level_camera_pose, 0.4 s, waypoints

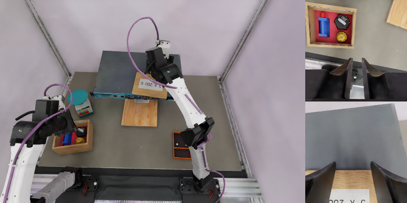R 47 613 629, 9 48 87, 99 5 -13, 70. L -335 692 330, -1 81 59, 95 -17 25, 19. Camera 964, 2 82 57, 100 -3 0
R512653407509548587599505487070 L416673333499581559595483525019

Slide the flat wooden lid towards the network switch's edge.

R511658408509553585599504487070 L416673333499581559595483525018
